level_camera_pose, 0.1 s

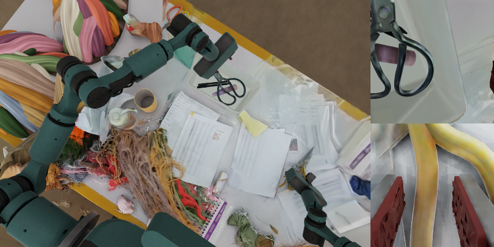R 490 954 -125, 29 91 31, 73 0 -68, 22. L 142 791 310, 38 92 14, 67 -38 64, 58. Camera 972, 0 99 11, 100 0 0
R623738219529591531573500432022 L536698328538592514567462564058

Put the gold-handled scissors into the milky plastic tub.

R623737219529591530573500432022
